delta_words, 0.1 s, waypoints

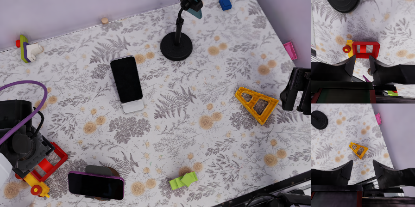R 354 581 231, 4 72 69, 100 0 -6, 71. L -322 694 87, -34 93 11, 64 15 75, 45. Camera 772, 0 94 34, 100 0 0

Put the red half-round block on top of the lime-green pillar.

R up 1 away 1 tipaway 0 open 1 L down 7 away 1 tipright 1 open 1
